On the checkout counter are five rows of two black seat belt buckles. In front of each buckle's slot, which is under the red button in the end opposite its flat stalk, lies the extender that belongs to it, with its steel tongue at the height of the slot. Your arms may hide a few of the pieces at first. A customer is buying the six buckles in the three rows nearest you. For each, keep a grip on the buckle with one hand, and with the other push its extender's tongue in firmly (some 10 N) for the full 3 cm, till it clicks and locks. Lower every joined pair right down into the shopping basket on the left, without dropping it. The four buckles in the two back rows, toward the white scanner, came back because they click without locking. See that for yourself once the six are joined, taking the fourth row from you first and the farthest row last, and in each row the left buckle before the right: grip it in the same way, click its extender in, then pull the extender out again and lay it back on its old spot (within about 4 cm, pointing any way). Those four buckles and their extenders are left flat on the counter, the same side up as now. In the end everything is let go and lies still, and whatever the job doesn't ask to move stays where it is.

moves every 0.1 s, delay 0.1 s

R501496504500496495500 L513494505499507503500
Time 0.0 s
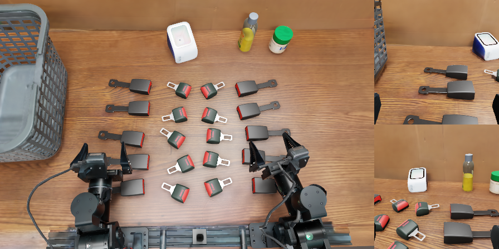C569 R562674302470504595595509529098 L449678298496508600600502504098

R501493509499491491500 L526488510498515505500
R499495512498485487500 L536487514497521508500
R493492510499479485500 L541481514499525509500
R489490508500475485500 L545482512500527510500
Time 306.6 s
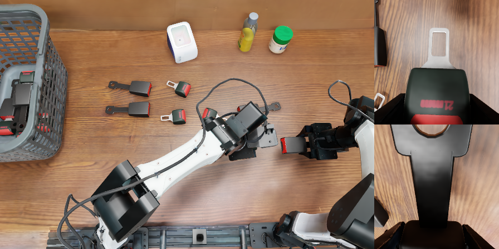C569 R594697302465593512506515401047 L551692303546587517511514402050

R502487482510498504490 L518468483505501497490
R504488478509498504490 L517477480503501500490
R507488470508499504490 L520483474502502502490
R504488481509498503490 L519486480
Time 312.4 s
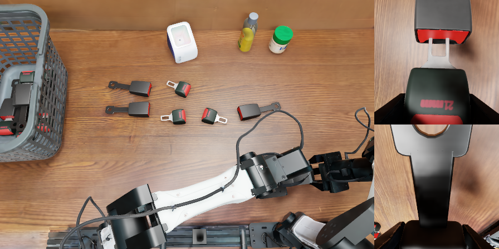C569 R593695282454588510515519403047 L565686279543589516514510402050

R466489506505494512490 L512491501495489492490
R465489503503497515490 L516488502497493491490
R462488500502499519490 L522484502499496489490
R456485499501501524490 L528481502500499487490
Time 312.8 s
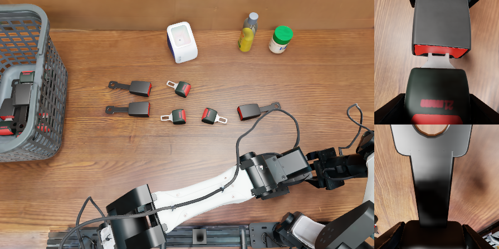C569 R590694284453588510521522405047 L565686279543589516524506403050

R450483498501502528490 L533477502501501484490
R451483498501502527490 L533477502501501485490
R454485498501503526490 L531479501501501486490
R462488498501502521490 L526483501501501488490
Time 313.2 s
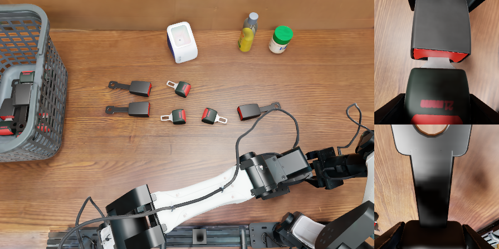C569 R589693285452587510521522405047 L565686279544589516525505403050

R468490499501502518490 L521486501501501490490
R472492499501501515490 L518488501501501492490
R476493499501501513490 L515490501500501493490
R479494499501501512490 L513492501500501494490
R481495500501501510490 L512493501500500495490
R484496500501501508490 L510495501500500496490
R487497500501501507490 L508496501500500497490
R489497500501500505490 L506498501
R490498500501500505490 L505498501
R490498500501500505490 L505498501
R490498500501500505490 L505499501
R489498500501500506490 L505498501
R489497500501500506490 L505498501
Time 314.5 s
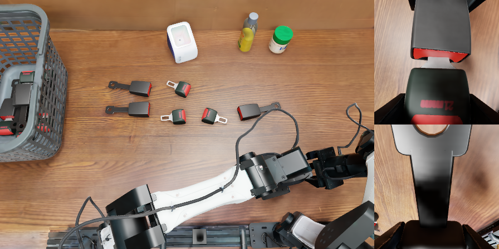C569 R589693285452587510521522405047 L565686279544588516526505404050

R489497500501500506490 L505498501
R489497500501500506490 L505498501
R489497500501500506490 L505498501
R490498500501501505490 L505498501
R498502499500500501490 L499501500499500501490
R506505498499499496490 L494504499499499504490
R516508498499499491490 L488508499499499506490
R525510498498500486490 L483511498499499509490
R533510498498500482490 L477514498498499511490
R538510499498500480490 L475515498498498512490
R543510499498500478490 L471516497498498514490
R542510499498500478490 L472516497498498513490
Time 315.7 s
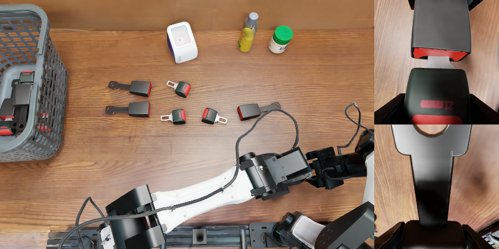C569 R589693284453588509522522405047 L565686278544589516526505403050

R546509500498501476490 L470517497498498514490
R549509500498501475490 L468518496497498515490
R538504496496502481490 L478514500499498510490
R525501495496502488490 L484510502500499507490
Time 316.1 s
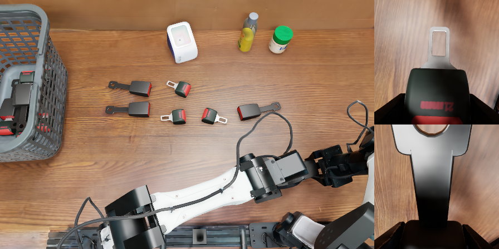C569 R598696286469595509527518405047 L559689276534593514526505404050

R524499498498502490490 L483511501500499508490
R524498500499503490490 L482510501499499508490
R523498501500503490490 L483510501499499507490
R520499501500502492490 L486509501500499506490
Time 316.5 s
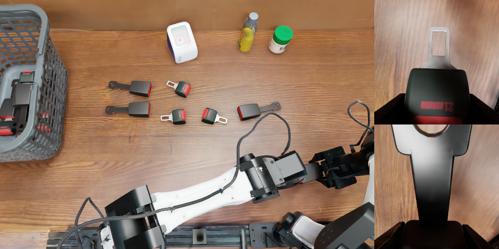C569 R601696284474596506528514405047 L557690276531594514526506404050

R517498501500502493490 L487508502500499505490
R515498501500502494490 L488507502500499505490
R515498501500502494490 L488506502500499505490
R515498501500502494490 L489506502500499504490
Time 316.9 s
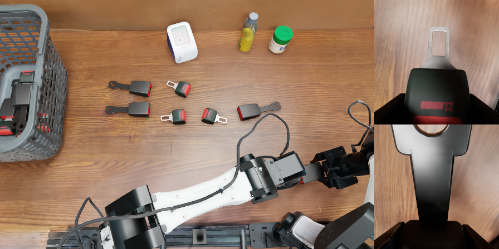C569 R602696284476597506528513405047 L557690276530594514526506404050

R512498501500502495490 L489506502499499504490
R507499500500501497490 L491504502499499503490
R504500500 L494502502
R502500500 L497501501
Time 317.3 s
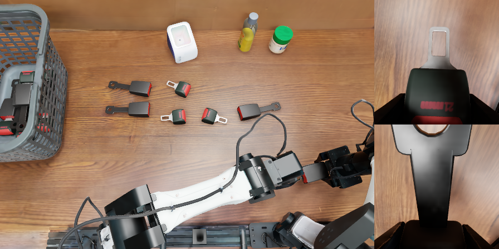C569 R605696285480598507528512405047 L554692276527595514527506404050

hold
hold
hold
R499498516501500499490 L492502512500500499490
R498496530502500498490 L484503523500500497490
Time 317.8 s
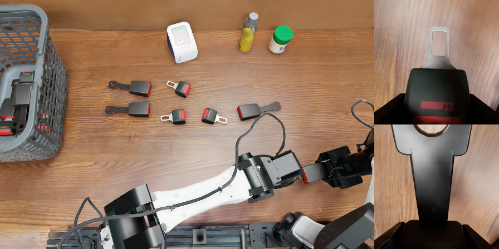C569 R606696285481598507527512405047 L553692277526596514527506404050

R497497532 L485502524500500496490
R488501532 L489501526501501495490
R481504533498502503490 L494502526501503494490
R478505538498502503490 L493504531501502494490
